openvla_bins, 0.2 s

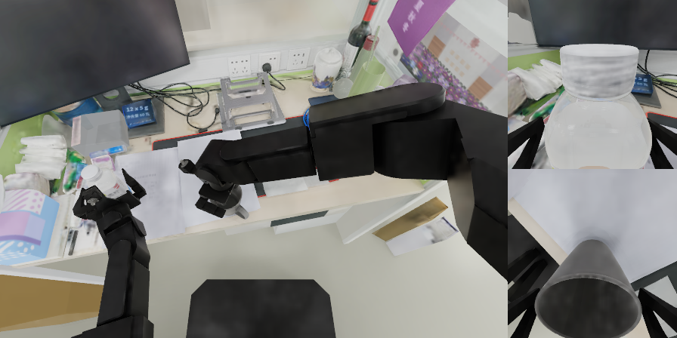R -72 68 584, 1 50 87, 38 -80 46, 99. L -386 35 587, -56 -72 42, 83 -48 28, 99. Base. Camera 629, 0 -50 -86

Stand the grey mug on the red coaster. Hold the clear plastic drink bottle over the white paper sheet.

128 128 128 128 128 128 253 129 128 128 128 129 128 254 128 128 128
